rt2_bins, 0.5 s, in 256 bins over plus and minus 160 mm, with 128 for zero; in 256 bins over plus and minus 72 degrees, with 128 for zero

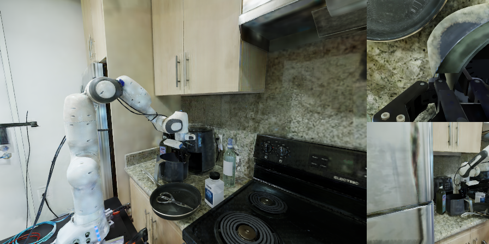R 518 -7 131, 0 -1 -100, -10 100 0, 24. Camera -48 -737 549, 62 77 -15, 78 -62 -1

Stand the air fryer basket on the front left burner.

0 128 129 128 128 128 128 255
